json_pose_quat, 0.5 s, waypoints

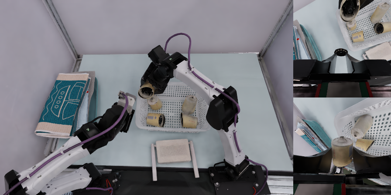R 380 37 174, 30 37 -88, -42 -78 -47, 63. L 221 144 193, 76 -27 -59, -44 -89 -15, 33. Camera -171 24 959, 54 3 -84, -5 -100 -6
{"right": {"position": [0.380, 0.037, 0.174], "rotation": [0.224, -0.937, 0.247, -0.102], "gripper": 0.063}, "left": {"position": [0.221, 0.144, 0.193], "rotation": [0.035, 0.861, -0.236, 0.450], "gripper": 0.033}}

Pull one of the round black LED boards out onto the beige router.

{"right": {"position": [0.423, -0.179, 0.206], "rotation": [0.089, -0.970, 0.181, -0.137], "gripper": 0.021}, "left": {"position": [0.166, 0.082, 0.167], "rotation": [0.017, 0.858, -0.423, 0.292], "gripper": 0.001}}
